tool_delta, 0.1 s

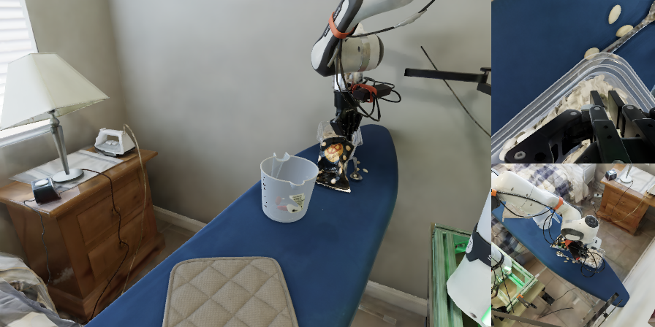R 315 386 958, 7 99 -12, -80 -1 -60, 13. Camera 432, -1 43 90, 100 1 0

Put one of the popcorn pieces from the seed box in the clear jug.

R496497501501500501501
